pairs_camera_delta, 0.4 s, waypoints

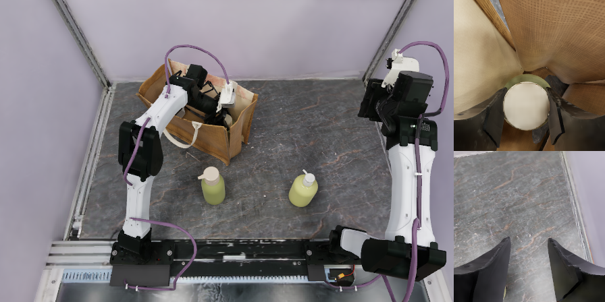R 402 -128 790, 17 -49 86, 98 15 -11, 43. L 3 -104 1017, 82 35 44, -15 89 -43, 47. Camera 979, -2 -50 -87

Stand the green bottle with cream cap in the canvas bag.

R: position x=+0 y=+0 z=+0 rotation rx=+0.0 ry=+0.0 rz=-0.1 grip=+1 | L: position x=+4 y=+17 z=-6 rotation rx=-3.9 ry=+1.6 rz=+0.5 grip=-45
